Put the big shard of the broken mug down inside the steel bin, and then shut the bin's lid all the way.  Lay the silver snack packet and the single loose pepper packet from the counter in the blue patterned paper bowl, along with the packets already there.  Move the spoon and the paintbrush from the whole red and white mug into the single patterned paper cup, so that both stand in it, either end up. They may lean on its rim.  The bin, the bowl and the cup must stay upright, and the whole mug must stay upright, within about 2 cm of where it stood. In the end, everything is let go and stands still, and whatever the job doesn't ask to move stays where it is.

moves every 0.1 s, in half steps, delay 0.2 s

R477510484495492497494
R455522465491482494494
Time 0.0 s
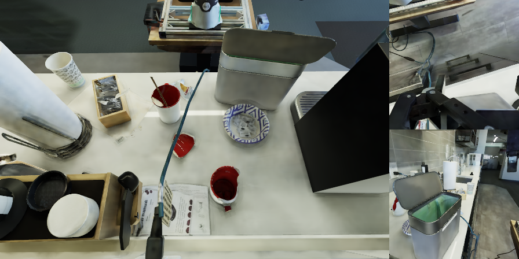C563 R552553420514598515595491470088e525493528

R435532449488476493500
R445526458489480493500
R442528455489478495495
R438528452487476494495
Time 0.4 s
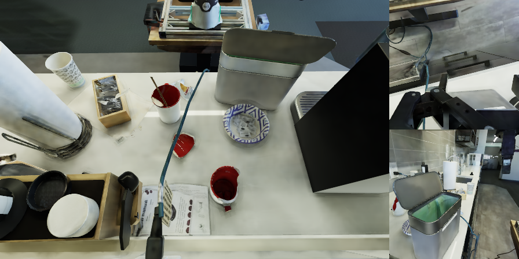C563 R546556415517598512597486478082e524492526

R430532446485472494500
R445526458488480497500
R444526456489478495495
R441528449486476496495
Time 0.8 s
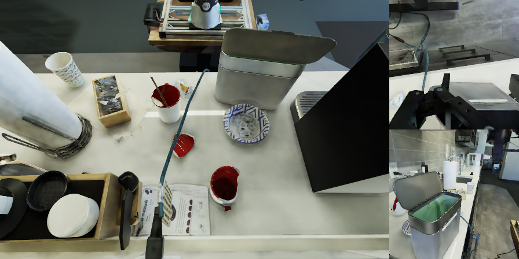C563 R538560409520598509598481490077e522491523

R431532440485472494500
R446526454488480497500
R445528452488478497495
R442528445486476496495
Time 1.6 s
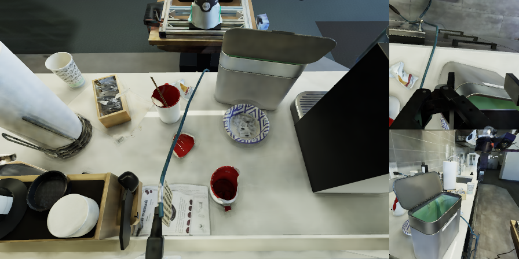C563 R522569396525597502596475513066e519488513

R441522428485474494500
R454516440489480495500
R455518436489480493495
R455518430488476491495
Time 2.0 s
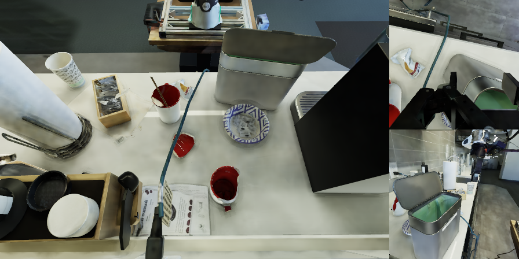C563 R513573389527596500593474524061e517487506

R447522421484474490500
R459516435488480493500
R456518432489480493496
R456516426488478493500
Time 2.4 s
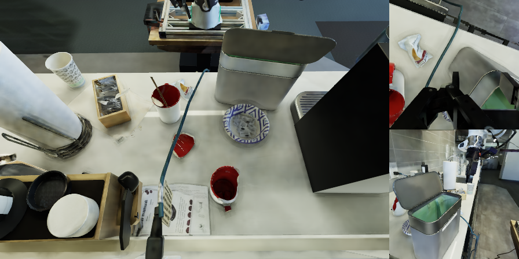C563 R506577382531595498589472536056e515487497

R446518417486474492500
R456514432487480494500
R453516427489478495495
R452514423487476494495
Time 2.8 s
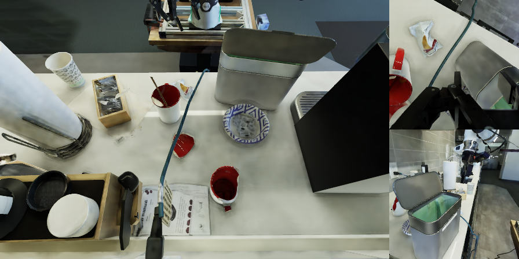C563 R500581374534594497584471546052e514487487

R445516413487472494500
R456510432491478495500
R452512431491476494500
R451510427492474492500
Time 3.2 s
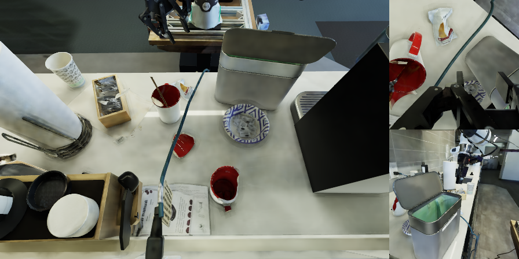C563 R493584365535593495578474557047e513490476

R443510418490470491500
R453506436493478494500
R453508429493476494493
R452506423493472494493
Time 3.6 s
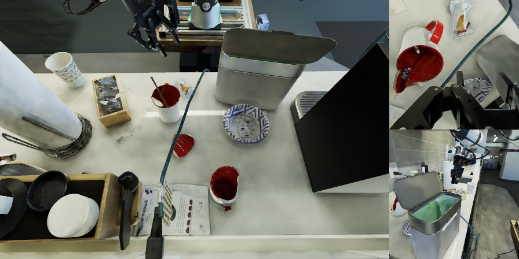C563 R486587356538592495570474567047e512494464

R447504413491468494494
R457502430493476494500
R458506426493474494500
R458506425492472492500
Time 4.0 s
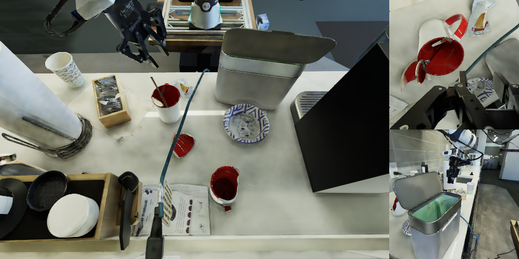C563 R480588348540592497561476575040e509500453

R457504420492472492500
R460504427491474494500
R469512438493478494494
R481516447493482494494
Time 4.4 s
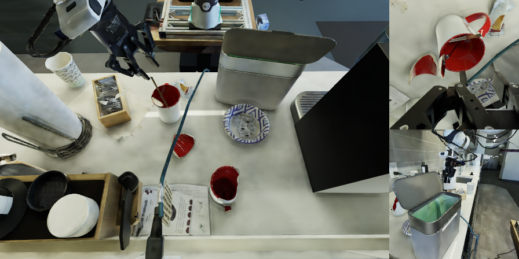C563 R474590339542591499551477583040e505509443

R491516456495486495495
R495512464495488495500
R496506470495488495500
R497502474495490495500
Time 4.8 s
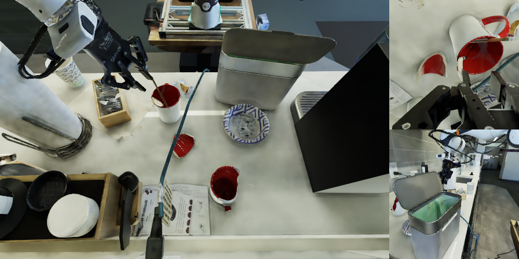C563 R472595334543590501546478586033e501516436

R496500476495492495500
R496502476495492495500
R497502479495492495500
R498498483495494495500
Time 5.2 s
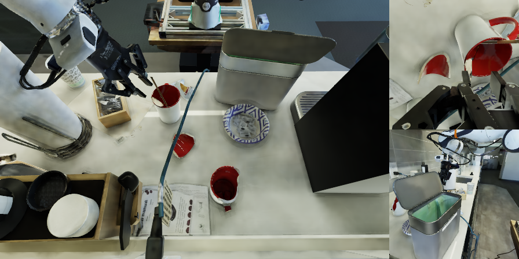C563 R472597331543590502543478588033e500520434

R500494485495494495500
R499490489496496493500
R500486492498496493500
R500486492497498495500
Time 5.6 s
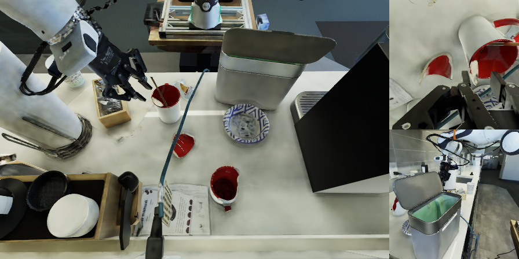C563 R471598330543590502541479589033e499522433

R500488492497498495500
R502490492
R501494496
hold
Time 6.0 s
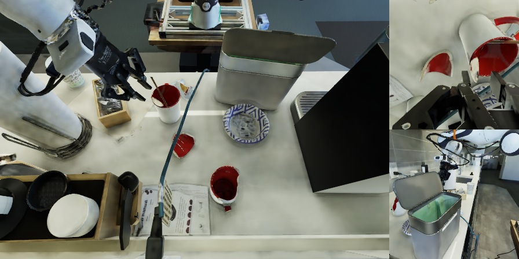C563 R471597329544590501540479589033e498523432

hold
hold
hold
hold
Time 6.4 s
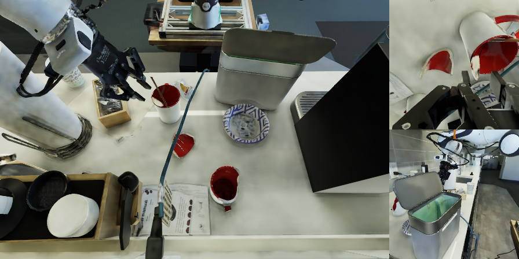C563 R471597329545589501540479589033e497523432

hold
R506504502505514503500
R510508503511530507500
R518522503511530507500
R522532504506522508500
R521534508504514507500
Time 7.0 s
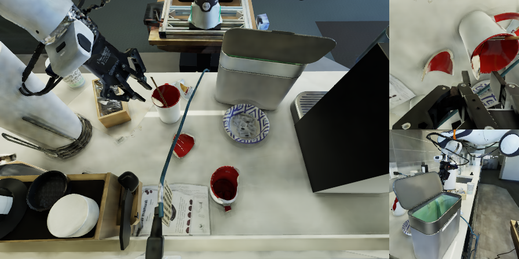C563 R472598328545589501546476585033e498523432

R516530510502512507500
R511524513500510506500
R507518514501510504500
R508514515501508504500
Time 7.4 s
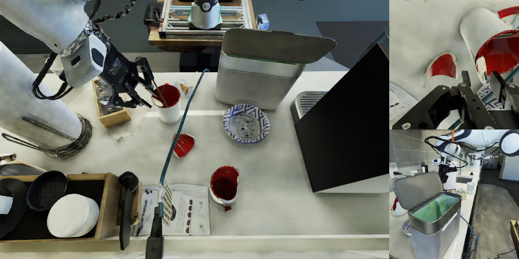C563 R475603327544590501550475583033e500523432

R509512513501508504500
R510512511499508504500
R510508509499508504500
R508504510499508504500
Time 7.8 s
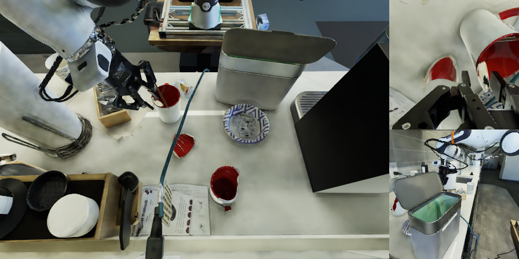C563 R476606328544590501550475583033e501523432

R506500510499506504500
R504496509499506504500
R504496509499506504500
R504496509499506504500
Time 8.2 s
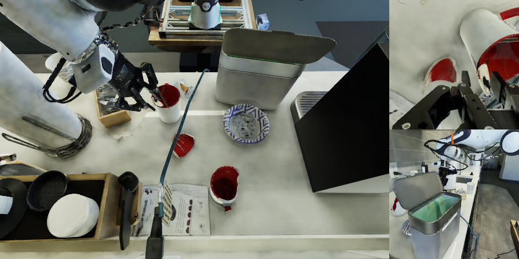C563 R477607328544590501551475582033e501522432

R503498511501506504500
R503504513
R501510513
R499512510
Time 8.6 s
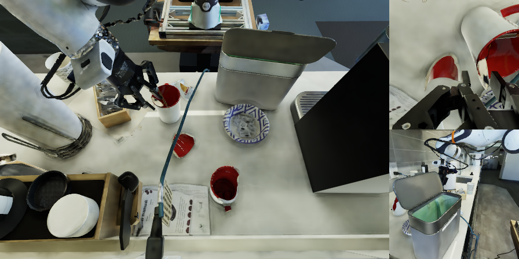C563 R477605328542591498553477582033e502520433

R497510505
R496506501
hold
hold
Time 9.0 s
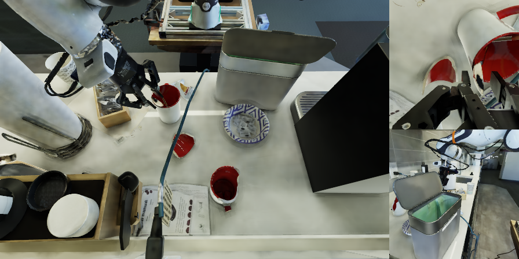C563 R477607330542591499554476581033e503519434

hold
hold
hold
hold
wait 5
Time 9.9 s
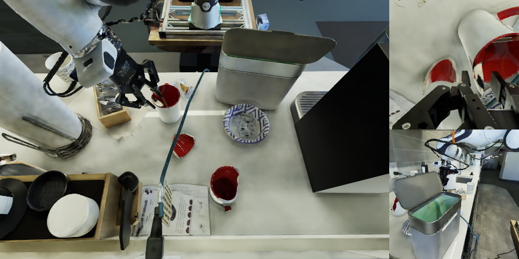C563 R477606329541591499554477581033e503519434

hold
R502502501501500498466
R502502501501500498466
R502502501501500498469
R502500501501500498479
R502498501501500498489
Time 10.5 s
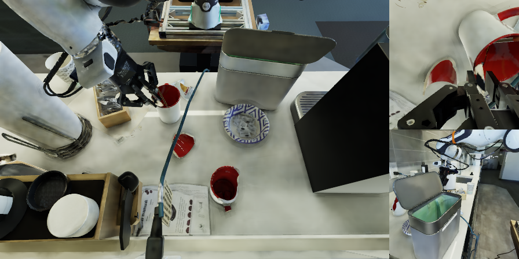C563 R477607329541591499554476581011e503519433

R502498501501500498493
R502498501501500498493
R502498501501500498493
hold
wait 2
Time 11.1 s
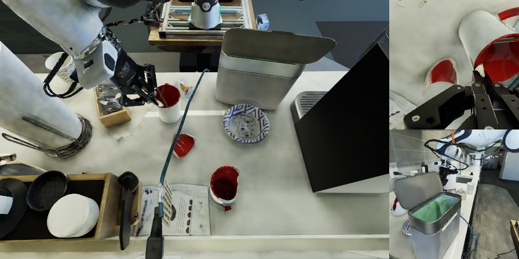C563 R477607329541591499553476581006e503519433

hold
R509476513489500510494
R517456523480500520494
R525434538472500528494
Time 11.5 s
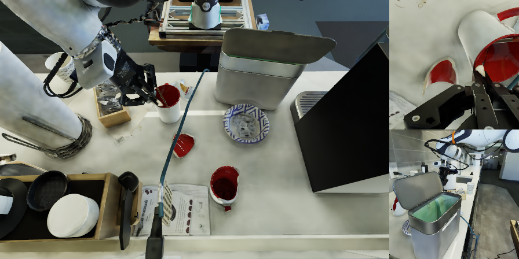C563 R477607329541591499554476581006e504517435

R534420557466498532494
R539408572466498532494
R538406581469498531494
R536398574480498521494
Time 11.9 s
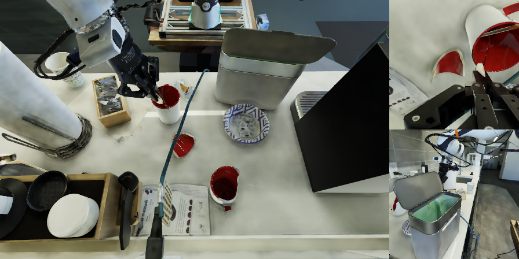C563 R479596328528595485556496583006e509507444

R531390560489498511494
R524384542495500505494
R517382527
R511420522
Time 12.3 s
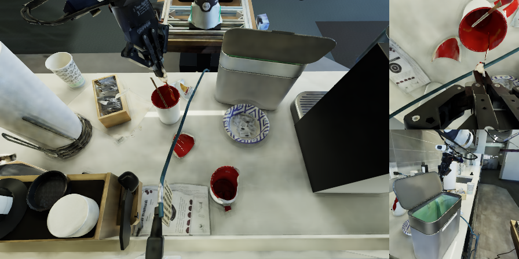C563 R484579334521595478555508583006e514496458

R506456516
R501488513
R501506513
R499508510
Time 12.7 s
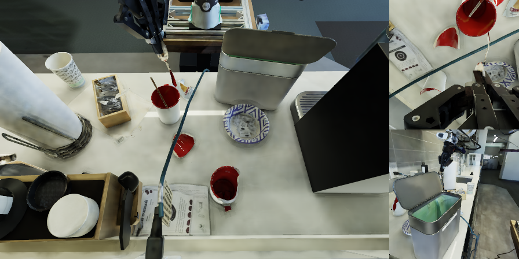C563 R486568335521595477556508583006e514494462

R499508510
R499506510
R500506508
R500502506
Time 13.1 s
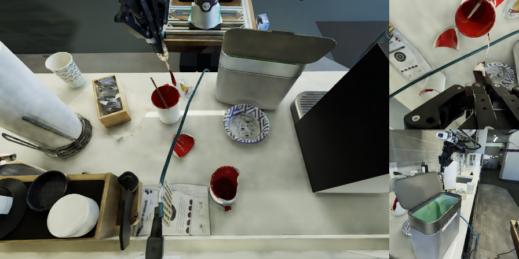C563 R486568336520595478555508583006e514494462

R501500504
R501498504
R499496502
R499496502
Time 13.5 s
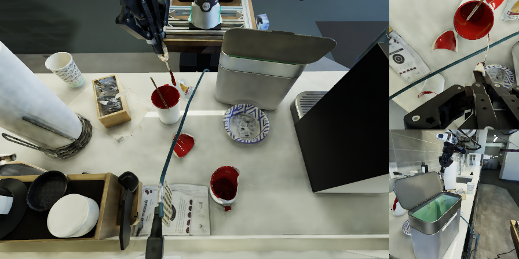C563 R486569336520596478555507583006e514494462

R500496500
hold
hold
hold
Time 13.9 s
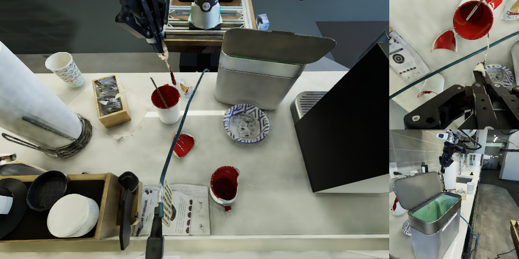C563 R486568337520596478555507583006e514494463

hold
hold
R477494515501508498494
R452486531502518494494
R431478548502526492494
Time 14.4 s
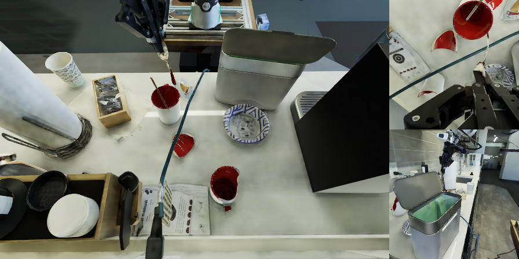C563 R485569337520595478556508583006e514493464

R441478544502522492494
R443476551502522492494
R446476554503524490494
R441476559505528489494
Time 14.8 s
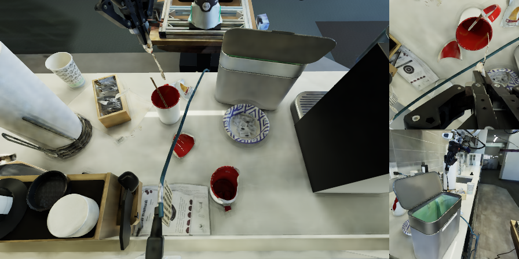C563 R475566342519595475565507576006e513492467

R452482549505522491494
R447482550505522491494
R443482549505524489494
R434482553507526489494
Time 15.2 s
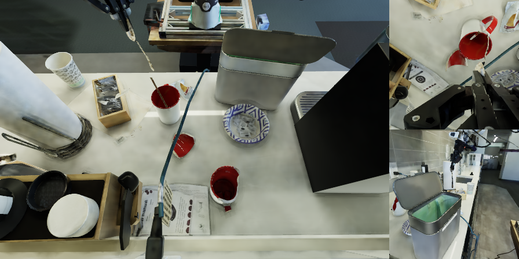C563 R465563349518595473574505567006e511491471

R449486544505522491494
R445486541505522491494
R442488540505524491494
R430488543505526489494
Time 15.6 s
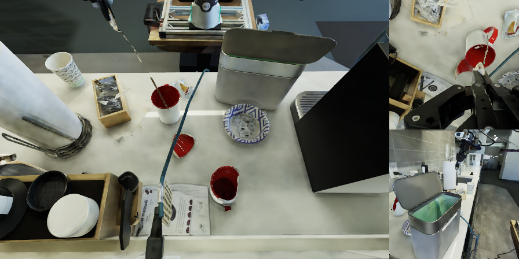C563 R455561355517594472582502557006e510490474

R443490534505520491494
R440490531505522491494
R435490526505524491494
R425490525503526490494
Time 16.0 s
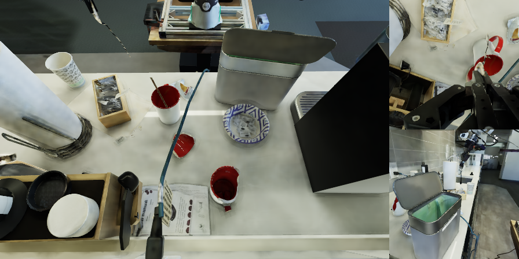C563 R445561362515595471589499546006e508490475

R438490516503520490494
R433496511503520490494
R426500507503522490494
R413504508505526491494
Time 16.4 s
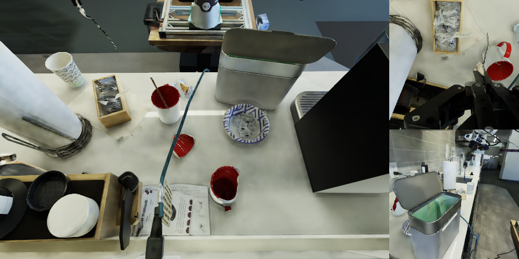C563 R435560367514594470594498535006e506490475

R429502502504520493494
R425504501504520493494
R423504500503522490494
R412504505503526490494
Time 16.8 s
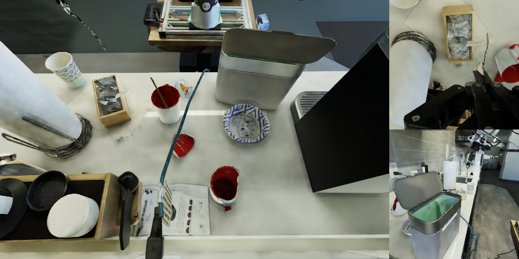C563 R423561371511595470597496524006e504492472

R425504501503520490494
R423506500505520491494
R419508499505522491494
R409510500505524491494
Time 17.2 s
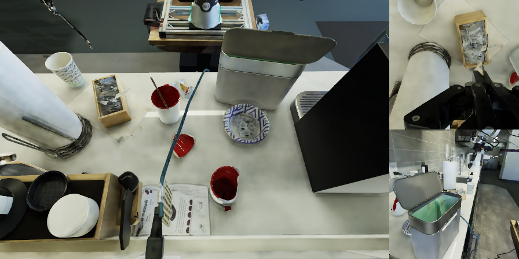C563 R412562374510595469599494512006e500494468

R424508496504520493494
R422512496504520493494
R419514495505522491494
R410516496505524489494
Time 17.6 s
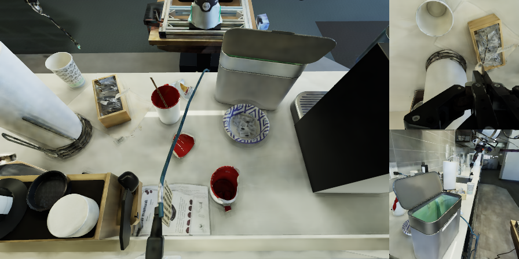C563 R401564377507595470600492500006e495498463

R423514494505518491494
R419520493505518491494
R417522492506520491494
R409526492506524491494
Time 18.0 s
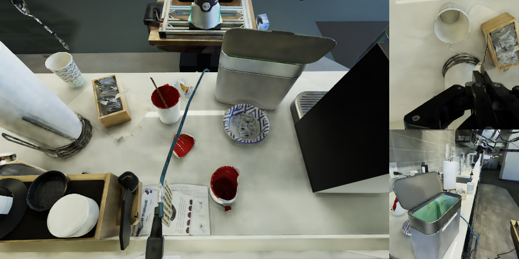C563 R389566379506595470599490488006e489503459

R426522490504518493494
R446548485504512493494
R465570482502506492494
R476588481502504492494
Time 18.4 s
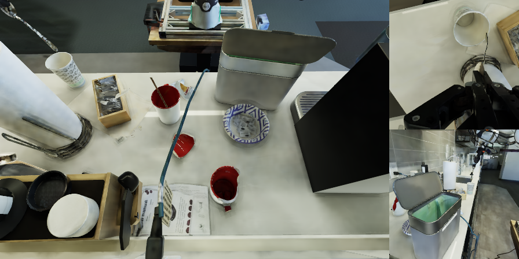C563 R378569381504596472597489477006e482510455

R482568481500502494494
R487572478
R496578478495502497494
R499588479493500496494
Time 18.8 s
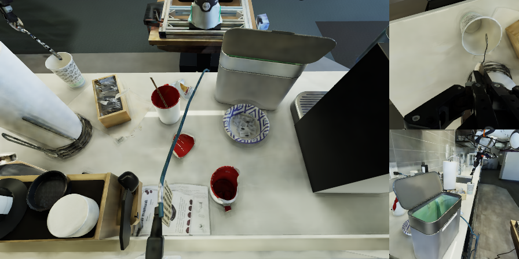C563 R376580381505597476596488475006e479514452

R503578482493500496494
R507572481495498497494
R509562482494496498494
R510554480494496498494
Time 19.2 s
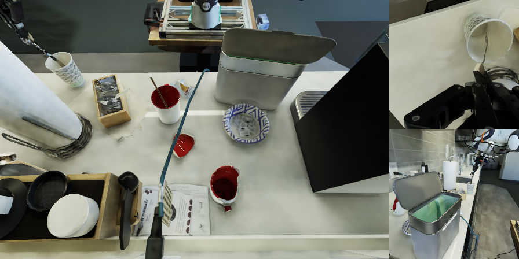C563 R376591380505597475595488473006e479515450

R509548482492496498494
R507542483492496498494
R504536485492496498494
R504532485494496498494
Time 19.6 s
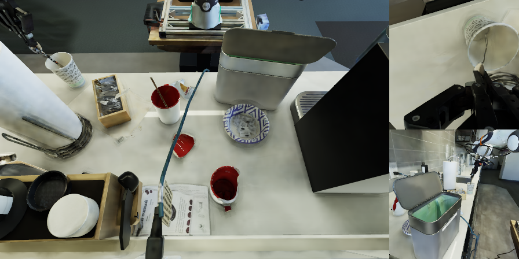C563 R377597379505597475595488473006e479516449

R504530485495496497494
R505530483495496497494
R503530482494496498494
R500528484494496498494
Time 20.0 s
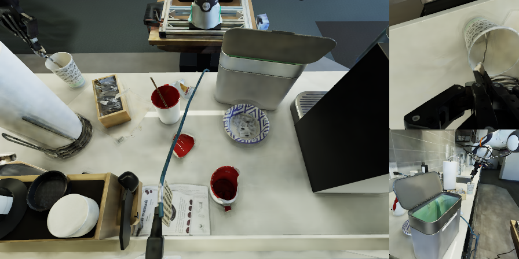C563 R378601379506597475595488473006e480516449

R500522484494496498494
R500516485494496498494
R500512485492498498494
R500510485492498498494
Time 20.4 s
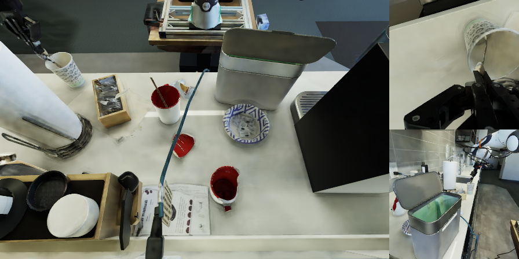C563 R378603379505597475596488473006e479517448

R499510489494498498494
R498508493
R497504495
hold
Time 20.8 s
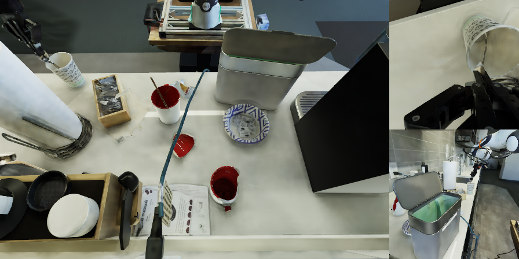C563 R378604377506596473596487474006e479517448

R496498499
hold
hold
hold
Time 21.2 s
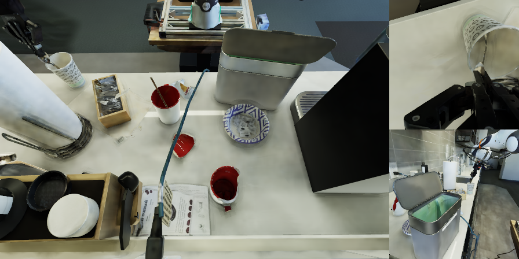C563 R378604377506596472596486474006e479517448

hold
R498498499502500501524
R500498500502500499524
R500500500502500499523
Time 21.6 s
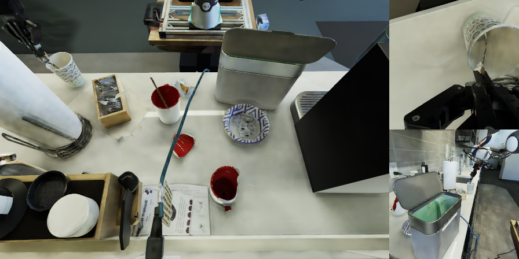C563 R378604377506596472596486475006e479517448

R501502502502500499514
R503502503502500499505
R503502505
R503500505
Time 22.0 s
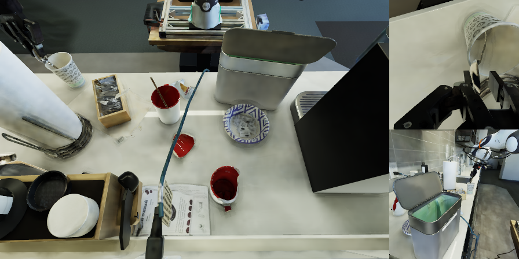C563 R377604376506596472596487475030e479518448

R503500503
R503498503
hold
hold
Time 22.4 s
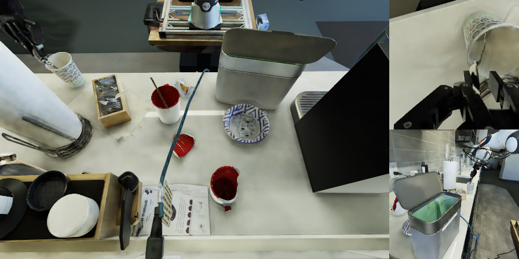C563 R378604377506596472596486475030e478518448

hold
hold
hold
hold
hold
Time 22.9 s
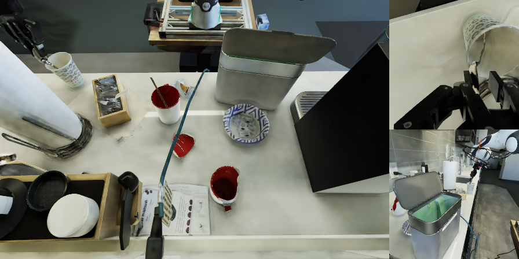C563 R378604377507596473596486475030e478518448

hold
R501452513
R501406525
R531406517497500495500
R563424504494500492500
